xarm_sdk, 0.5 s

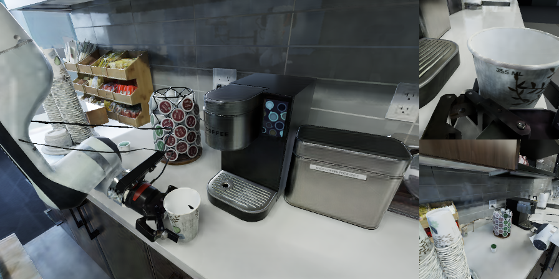R 414 -289 43, 20 -94 -28, -98 -21 -1, 87. Camera 172 -549 463, 70 54 -47, 60 -80 -3
arm.set_servo_cartesian([413.6, -289.5, 42.7, -178.9, -73.9, -78.9])
arm.set_gripper_position(844)

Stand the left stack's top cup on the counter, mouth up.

arm.set_servo_cartesian([414.6, -287.2, 43.3, -179.7, -74.0, -78.0])
arm.set_gripper_position(850)
